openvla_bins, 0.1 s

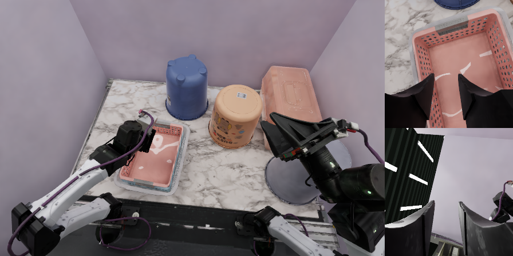R 171 -15 436, -48 -85 20, -16 31 94, 38. L -191 38 854, 24 -38 90, 90 43 -6, 41. Camera 939, 2 -54 -84

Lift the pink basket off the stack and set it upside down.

128 128 128 128 128 128 106 120 129 128 122 127 120 103
